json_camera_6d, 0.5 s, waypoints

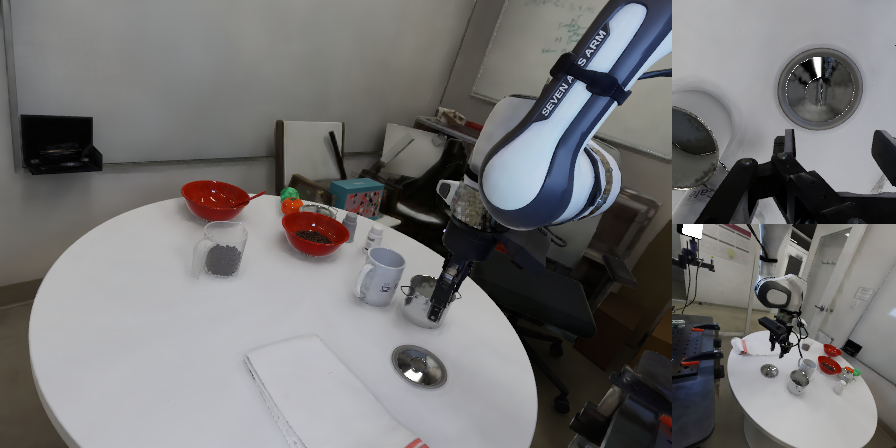R 166 138 677, -24 87 43, -48 28 -83, 60. Camera 483, 24 -88 -42
{"arm": {"position": [0.166, 0.138, 0.677], "rotation": [0.843, 0.405, -0.353, -0.481, 0.278, -0.831], "gripper": 0.060}}

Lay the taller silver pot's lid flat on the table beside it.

{"arm": {"position": [0.174, 0.133, 0.670], "rotation": [0.845, 0.395, -0.361, -0.484, 0.275, -0.831], "gripper": 0.060}}
